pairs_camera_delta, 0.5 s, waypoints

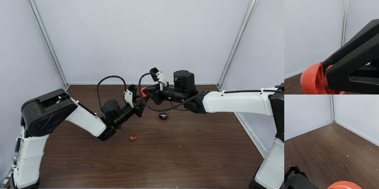R 21 -18 676, -81 -15 56, 56 -47 69, 15. L 17 12 702, 73 -56 40, 66 43 -61, 20. Camera 654, 0 -77 -63

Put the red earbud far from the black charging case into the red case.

R: position x=+0 y=+5 z=+4 rotation rx=-0.8 ry=+0.5 rz=-0.5 grip=-2 | L: position x=+1 y=-1 z=-2 rotation rx=+0.1 ry=-0.3 rz=-0.5 grip=-11
